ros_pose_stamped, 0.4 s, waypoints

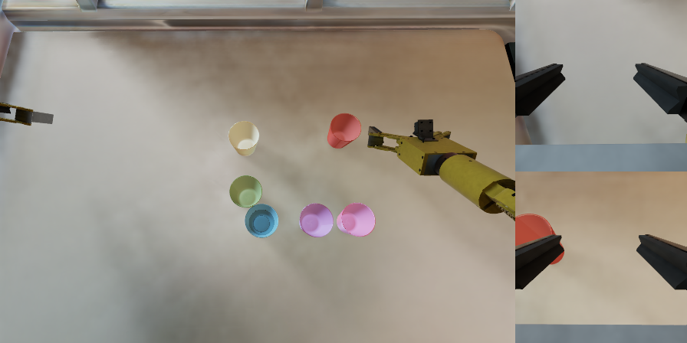R 606 -324 95, 63 -3 -78, 0 -100 4, 91. L 618 506 151, 34 -8 -94, -24 -97 0, 89. Camera 334 -10 703, 26 1 -96, 1 -100 -1
right_pose: {position: {x: 0.6061, y: -0.3238, z: 0.0954}, orientation: {x: 0.943, y: 0.008, z: 0.331, w: 0.019}}
right_gripper: {position: 0.0910}
left_pose: {position: {x: 0.6177, y: 0.5055, z: 0.1510}, orientation: {x: 0.977, y: -0.119, z: 0.175, w: 0.021}}
left_gripper: {position: 0.0891}

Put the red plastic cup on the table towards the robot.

right_pose: {position: {x: 0.6302, y: -0.2118, z: 0.1360}, orientation: {x: 0.885, y: 0.083, z: 0.457, w: -0.046}}
left_pose: {position: {x: 0.6178, y: 0.5057, z: 0.1511}, orientation: {x: 0.977, y: -0.118, z: 0.176, w: 0.021}}
left_gripper: {position: 0.0907}
